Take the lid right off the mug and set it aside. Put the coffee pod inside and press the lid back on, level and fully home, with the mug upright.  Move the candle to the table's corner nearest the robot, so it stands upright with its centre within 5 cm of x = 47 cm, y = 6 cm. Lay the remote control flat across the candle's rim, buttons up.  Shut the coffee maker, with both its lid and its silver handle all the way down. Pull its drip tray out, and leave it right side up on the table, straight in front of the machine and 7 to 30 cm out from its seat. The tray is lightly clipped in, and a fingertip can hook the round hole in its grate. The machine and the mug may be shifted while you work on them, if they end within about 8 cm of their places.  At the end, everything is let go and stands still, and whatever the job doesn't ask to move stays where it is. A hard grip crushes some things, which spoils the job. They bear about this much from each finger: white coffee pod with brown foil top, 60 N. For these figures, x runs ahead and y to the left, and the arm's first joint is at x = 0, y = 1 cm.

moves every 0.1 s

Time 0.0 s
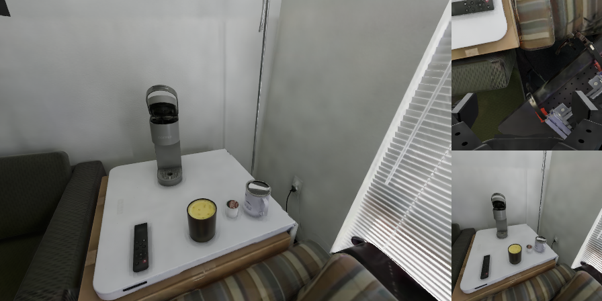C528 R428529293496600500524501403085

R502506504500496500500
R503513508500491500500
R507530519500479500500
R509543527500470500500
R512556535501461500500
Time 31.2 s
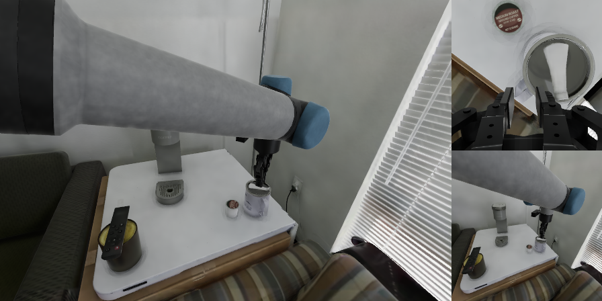C528 R533591372500600500544500590021

R495514504
R493523505
R492527505
R494526502
R496522501
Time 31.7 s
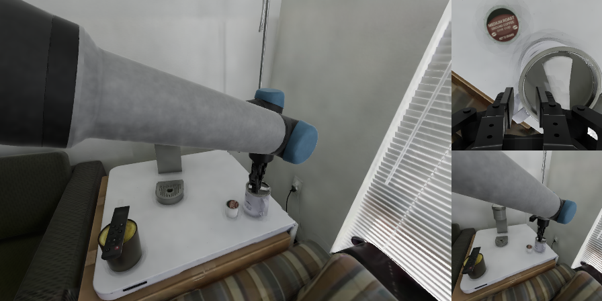C528 R531600374500600500544500590021

R498515499
R498511499
R498506499
R498504499
R498503499
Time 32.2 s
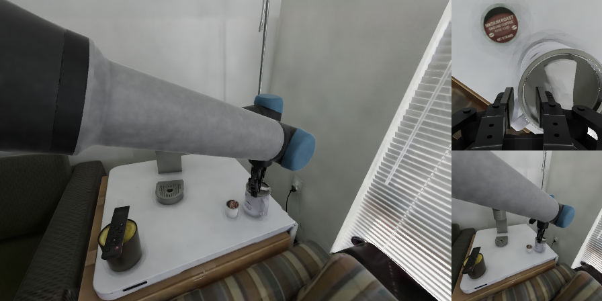C528 R531603374500600500544500590021

R498502499
R498502499
R498502499
R499501499500500500478
R499500500500500500478
R499499500500500500480
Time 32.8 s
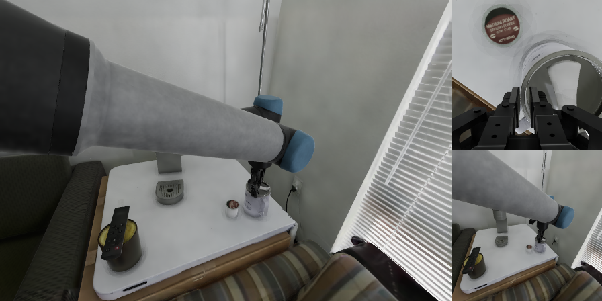C528 R530604374500600500544500590009

R500499500500500500491
R500499500500500500491
R500499500500500500491
R500492500
R500485500
R498478502
R496474505
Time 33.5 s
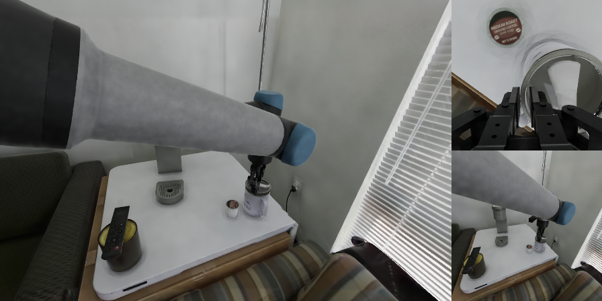C528 R529600374499600499544501590009

R482479514
R471486521
R454493531
R447495536
R450502534
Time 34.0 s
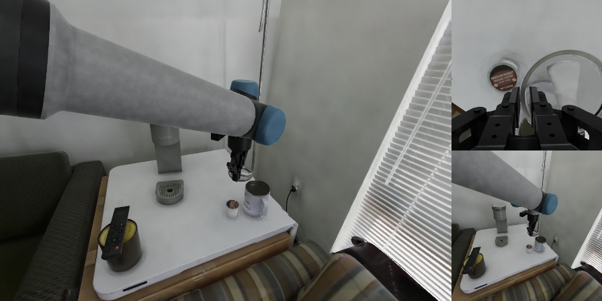C528 R512596385499600499544501590009

R459508528
R475524516
R485537510
R495549503
R498551501
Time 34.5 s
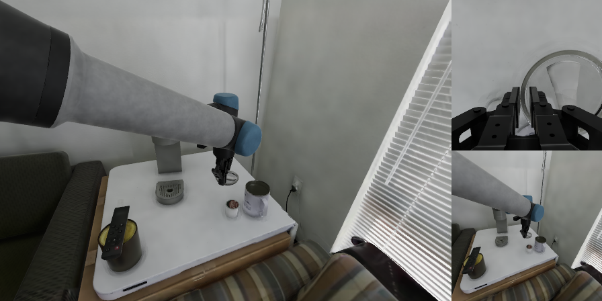C528 R503609392500600500544500590009

R499545499
R499537499
R500528500
R500525500
R500519500
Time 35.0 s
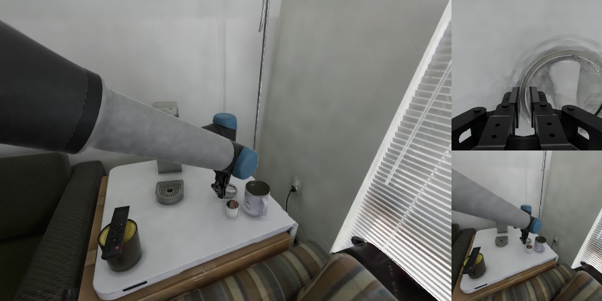C528 R503623392500600500544500590009

R500515500
R500510500
R500508500
R500505500
R500504500
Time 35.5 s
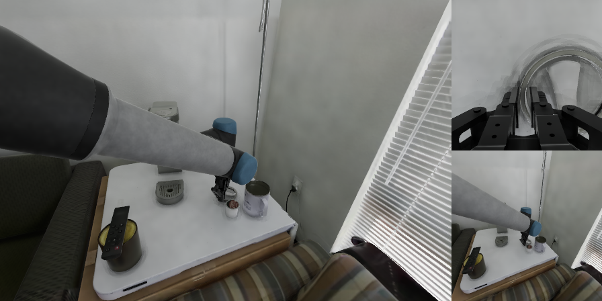C528 R503626391500600500544500590009

R500502500
R500502500
hold
hold
hold
R500501500500500500514
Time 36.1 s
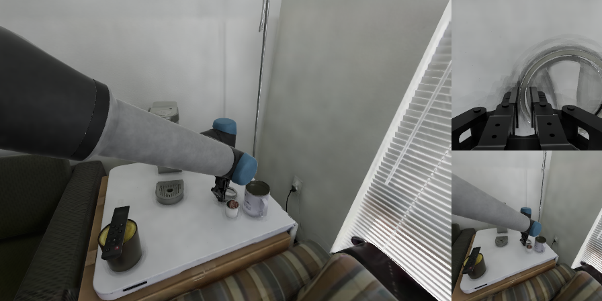C528 R503627392500600500544500590009

R500501500500500500513
R500493500500500500513
R500485500
R500466499
R501452499
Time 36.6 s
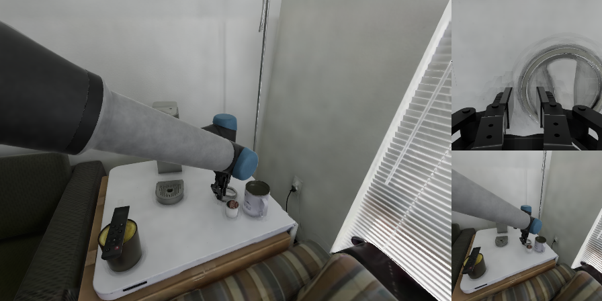C528 R503621391499600500544501590022

R505449492500495500500
R510456486500490500500
R518471474500483500500
R522481467501479499500
R521491467501480499500
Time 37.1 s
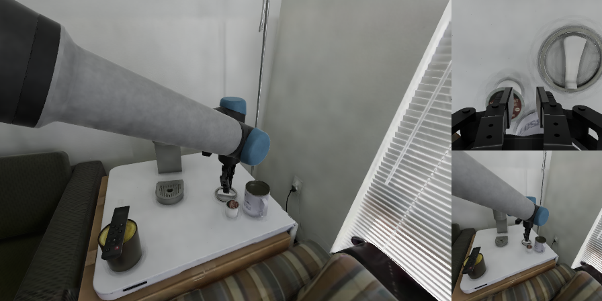C528 R509608382499600499523501597022

R517493474501484499500
R511495484500490500540
R508495489500493500540
R504494495500497500540
R503494497500499499530
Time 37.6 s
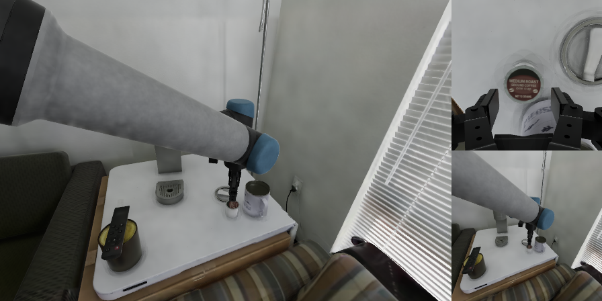C528 R512607376499600499510501599054

R501494499500500499517
R502495499501500499506
R501495500
R501495500
R501496500
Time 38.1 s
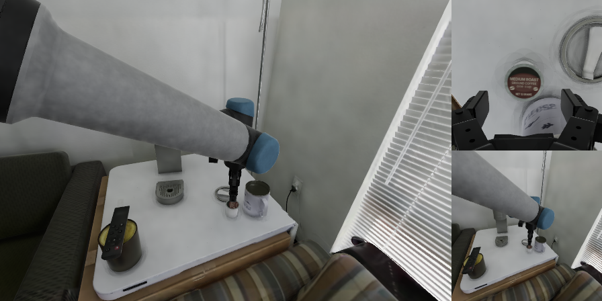C528 R513606376500600500510500599066

R500498500
hold
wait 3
R500506500
R500513500
R500522500
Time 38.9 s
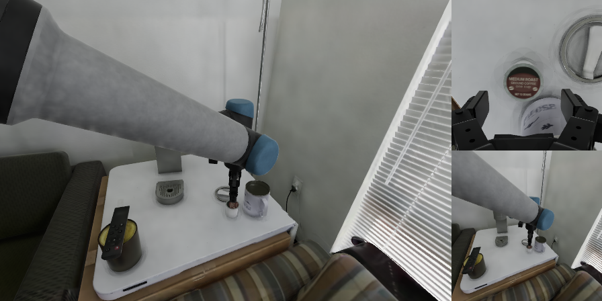C528 R513608376500600500510500599066

R500528499
R499528499
R499525499
R499518499
R499514498
